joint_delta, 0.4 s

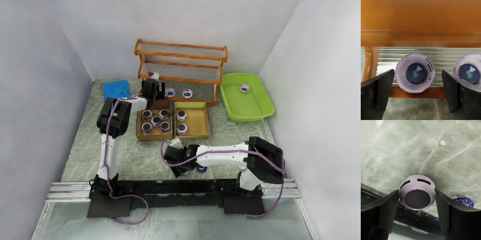R joints 72 94 52 -34 12 38, 101 -27 25, 28 18 -94, 54 -84 0, 64. L joints -20 133 87 19 -12 -5, 590 135 49, 90 -9 -43, -10 -99 -1, 87. Camera -129 6 854, 53 -3 -85, -2 -100 2

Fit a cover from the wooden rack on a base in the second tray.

R502528485495496502486 L502502505506503499501
